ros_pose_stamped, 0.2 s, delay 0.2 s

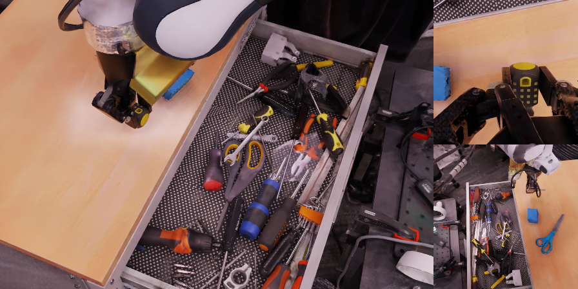R 597 167 71, -1 0 -100, 23 97 0, 28. Camera 313 591 713, 19 -53 -83, -94 -34 0
pose: {position: {x: 0.5966, y: 0.1675, z: 0.0713}, orientation: {x: -0.115, y: -0.993, z: 0.000, w: 0.003}}
gripper: {position: 0.0284}

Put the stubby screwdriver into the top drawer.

pose: {position: {x: 0.5938, y: 0.1646, z: 0.0689}, orientation: {x: -0.114, y: -0.993, z: 0.000, w: 0.004}}
gripper: {position: 0.0000}
